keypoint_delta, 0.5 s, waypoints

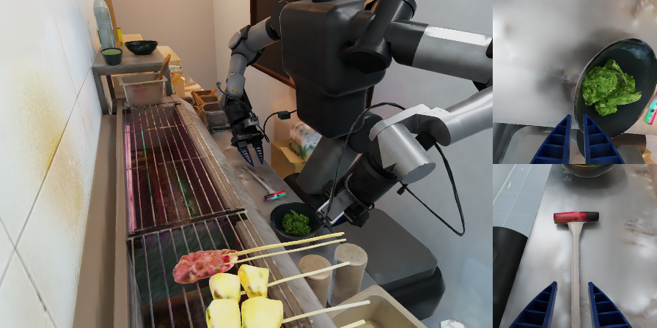R 31 520 967, 34 61 -72, -91 1 -42, 30. L 194 500 613, -35 88 31, -66 -47 59, 12. Camera 583, 0 48 88, 100 1 0

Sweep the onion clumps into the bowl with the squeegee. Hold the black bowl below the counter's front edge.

R497473507504501502496500497 L512474491498499502504503497
